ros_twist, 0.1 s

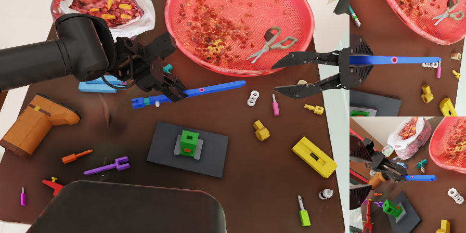R 461 -244 280, 13 83 -54, -80 -23 -56, 41. L 520 -26 88, 13 -59 -80, -97 -23 1, 16. Camera 73 -45 819, 45 4 -89, 9 -100 0

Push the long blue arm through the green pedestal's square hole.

right_twist: {linear: {x: 0.022, y: 0.086, z: 0.011}, angular: {x: 0.36, y: 0.44, z: -0.36}}
right_gripper: {position: 0.040}
left_twist: {linear: {x: -0.007, y: 0.011, z: 0.065}, angular: {x: -0.40, y: -0.01, z: 0.51}}
left_gripper: {position: 0.000}
